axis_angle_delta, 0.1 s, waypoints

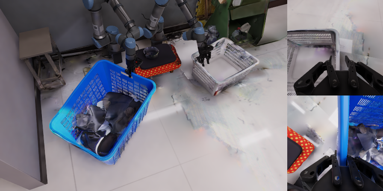R 535 -230 352, 15 -9 -98, 61 -77 16, 26. L 617 428 308, 51 13 -85, 20 -98 -3, 49. Camera 1612 -508 1650, -54 19 -82, 35 94 -1

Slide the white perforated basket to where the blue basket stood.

right position: -0.3 -0.9 0.3; rotation: -0.07 -0.77 -0.63 0.9; gripper: 0.0
left position: -0.1 0.1 -0.1; rotation: -0.04 0.29 -0.96 0.1; gripper: 4.9
